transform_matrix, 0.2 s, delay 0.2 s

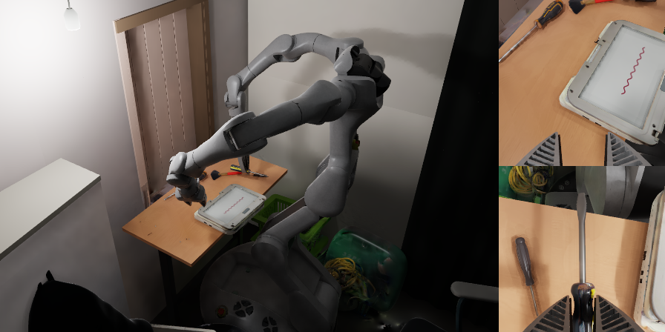R 447 -180 79, -17 11 -98, 3 99 10, 21. L 470 248 186, 14 -53 -84, -97 -26 0, 42. Camera -235 1462 1308, 31 -77 -56, -93 -37 0
right matrix: -0.986 0.028 -0.165 0.447 0.010 0.994 0.106 -0.180 0.167 0.103 -0.981 0.079; gripper: 0.021
left matrix: 0.214 -0.966 0.143 0.470 -0.809 -0.258 -0.528 0.248 0.548 -0.003 -0.837 0.186; gripper: 0.042

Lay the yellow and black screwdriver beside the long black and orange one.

right matrix: -0.982 0.169 -0.082 0.483 0.146 0.961 0.235 -0.115 0.118 0.219 -0.968 0.084; gripper: 0.000
left matrix: 0.214 -0.966 0.144 0.470 -0.809 -0.258 -0.528 0.248 0.547 -0.003 -0.837 0.186; gripper: 0.044
